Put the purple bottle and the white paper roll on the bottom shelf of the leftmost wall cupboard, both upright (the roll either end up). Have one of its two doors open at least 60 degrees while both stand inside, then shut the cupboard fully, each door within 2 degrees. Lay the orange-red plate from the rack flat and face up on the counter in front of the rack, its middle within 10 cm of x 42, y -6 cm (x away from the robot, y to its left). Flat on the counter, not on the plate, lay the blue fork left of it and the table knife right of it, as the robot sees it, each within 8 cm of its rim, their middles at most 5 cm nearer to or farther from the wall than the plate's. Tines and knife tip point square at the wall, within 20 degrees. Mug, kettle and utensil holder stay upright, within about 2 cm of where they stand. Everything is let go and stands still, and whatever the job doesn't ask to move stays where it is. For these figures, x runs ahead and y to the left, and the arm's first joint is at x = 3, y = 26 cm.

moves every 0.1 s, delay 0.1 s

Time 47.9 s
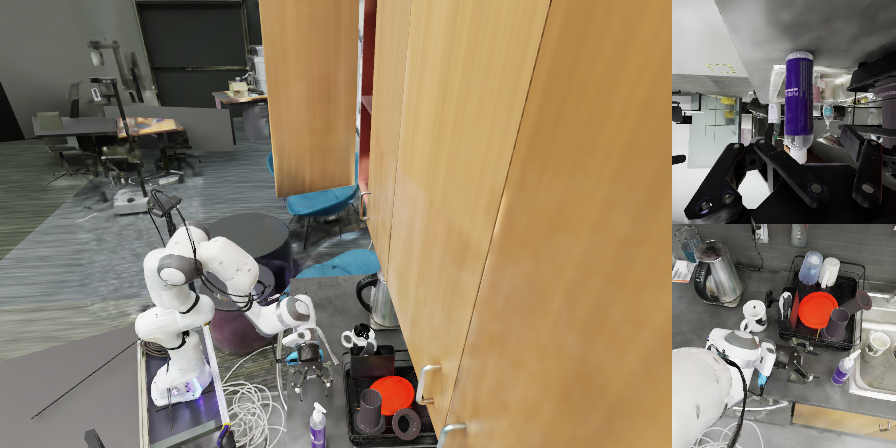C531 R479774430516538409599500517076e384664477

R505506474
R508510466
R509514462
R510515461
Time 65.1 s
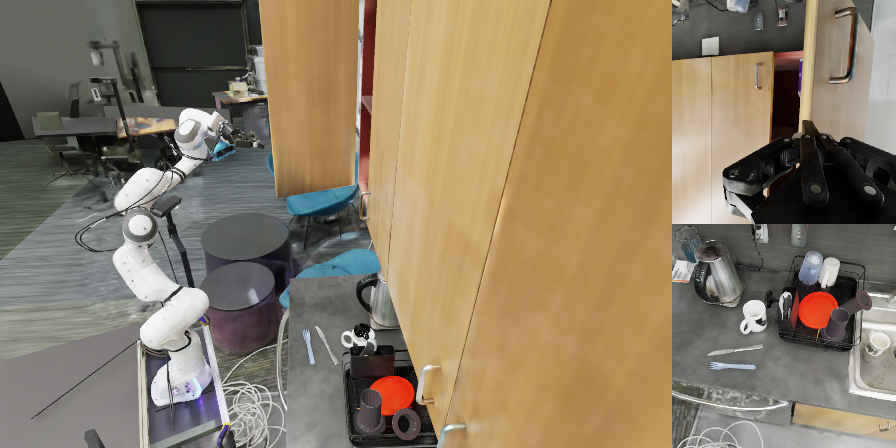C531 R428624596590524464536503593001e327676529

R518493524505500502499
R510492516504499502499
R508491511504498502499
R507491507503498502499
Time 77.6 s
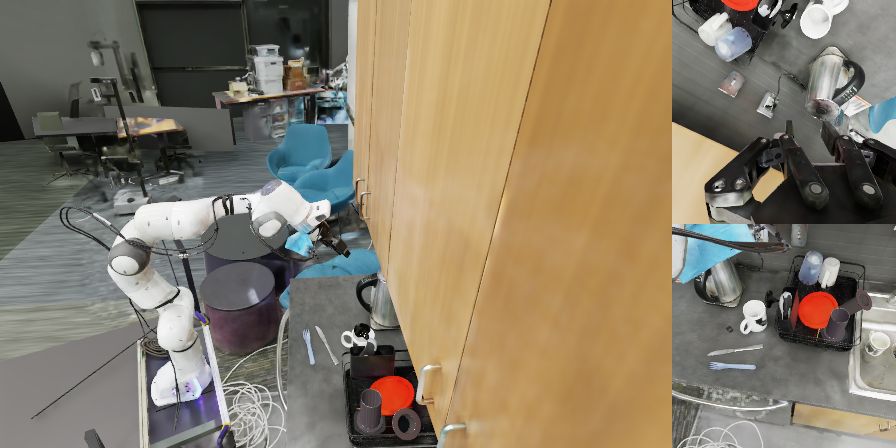C531 R504685504563577513447530579038e347660482

R493534477495495507500
R495535476495495507500
R497535474494494507500
R499539470492494507500
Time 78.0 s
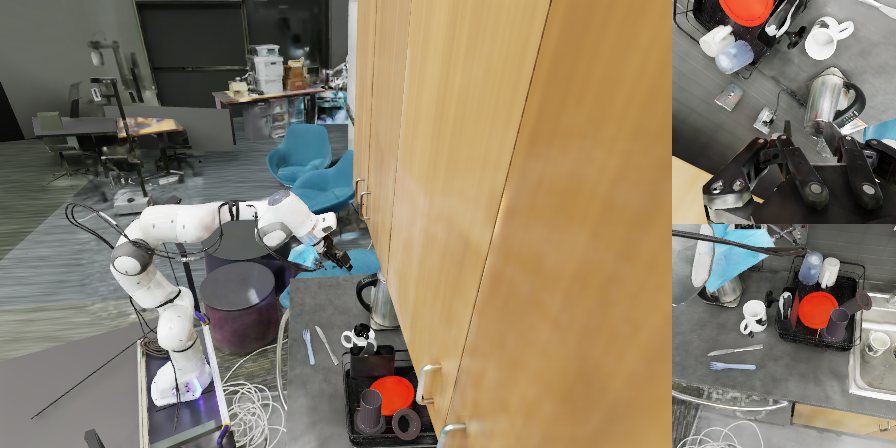C531 R505694497558581510441533574042e350659482

R497533474494495506500
R499533473493495506500
R500533472492495505500
R503536468491494505500
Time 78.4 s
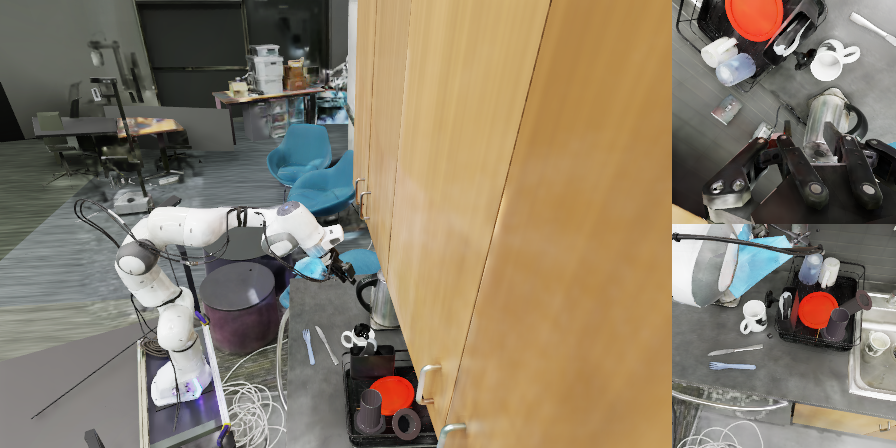C531 R508704490553584507435535568042e354659482

R502530473493496504500
R504531472493496503500
R507530471493495503500
R510533467492495503500
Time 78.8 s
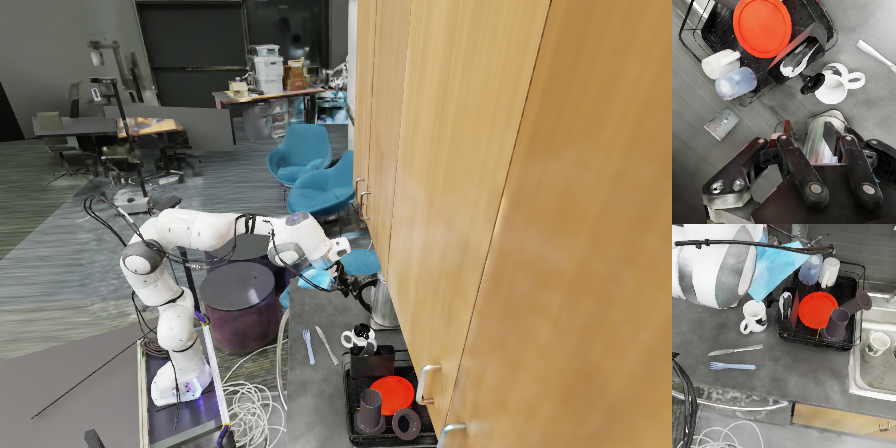C531 R510713483549587502430537561042e359659482

R508527471493496502500
R509527470493496502500
R511528469492496502500
R512530465491495502500
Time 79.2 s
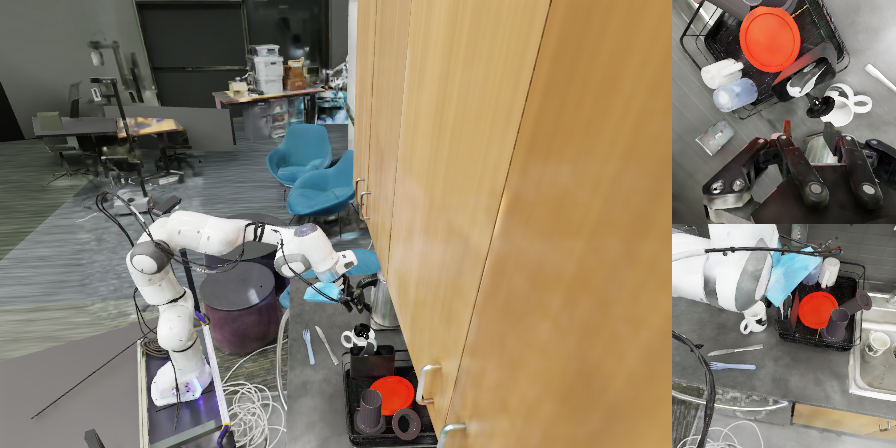C531 R513723475545589497425540552042e366659483

R510524469493497502500
R511526468493497502500
R512527466492496502500
R513530463491496502500
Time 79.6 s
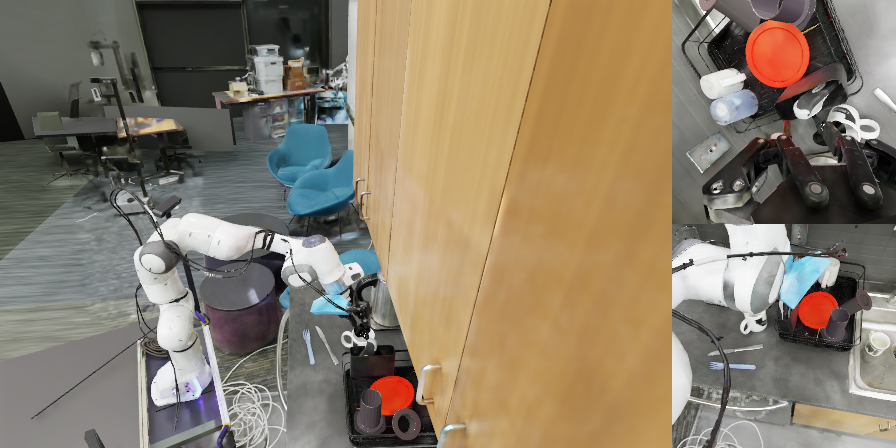C531 R517732467543590492421542545042e372660484

R510524468493497502500
R510526468493497502500
R511527468492496502500
R512531465491496502500
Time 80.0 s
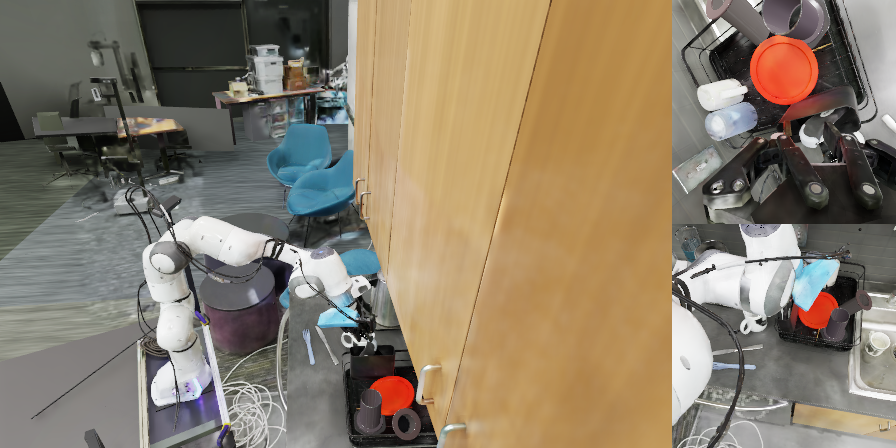C531 R521741460540590487417542537042e380662485

R509525470493497501500
R508527473494498501500
R506525476495498500500
R505524478495498499500
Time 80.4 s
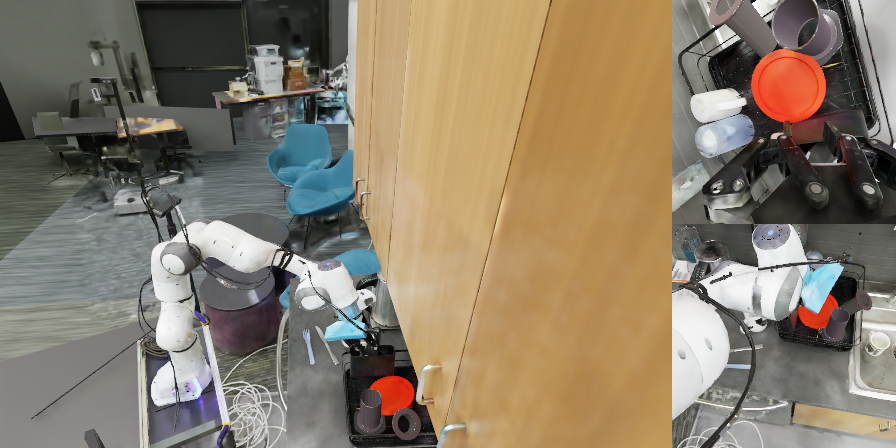C531 R524750453539590482414543529042e387664485

R503522479496499499500
R501518482496499499500
R498513484
R497509486
